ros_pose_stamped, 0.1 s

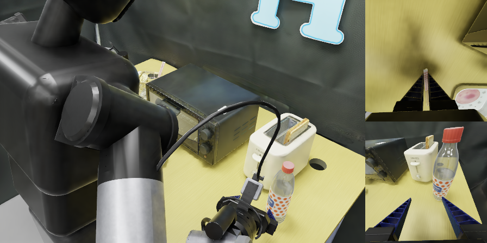R 319 -286 104, 87 26 -42, 26 -97 -6, 83. L 327 333 28, 10 3 -99, 38 -93 0, 12. Camera -218 -542 821, 57 55 -61, 70 -71 0
right_pose: {position: {x: 0.3193, y: -0.2859, z: 0.1035}, orientation: {x: -0.837, y: -0.094, z: -0.531, w: 0.093}}
right_gripper: {position: 0.0834}
left_pose: {position: {x: 0.3274, y: 0.3330, z: 0.0278}, orientation: {x: -0.980, y: -0.191, z: -0.051, w: 0.008}}
left_gripper: {position: 0.0123}

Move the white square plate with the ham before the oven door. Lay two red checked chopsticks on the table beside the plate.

right_pose: {position: {x: 0.3225, y: -0.3247, z: 0.0992}, orientation: {x: -0.814, y: -0.088, z: -0.570, w: 0.069}}
right_gripper: {position: 0.0838}
left_pose: {position: {x: 0.3263, y: 0.3336, z: 0.0170}, orientation: {x: -0.980, y: -0.191, z: -0.050, w: 0.008}}
left_gripper: {position: 0.0249}
